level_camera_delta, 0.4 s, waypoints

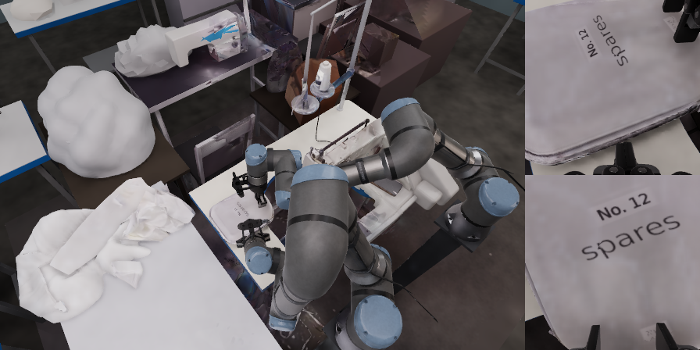R -24 1100 650, 2 100 -2, -32 2 95, 45. L -51 1106 496, -11 78 61, 98 -4 22, 3. Camera 1201, -1 81 58, 100 1 0

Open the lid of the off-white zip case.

R501502500500499500501 L468497495503522524499
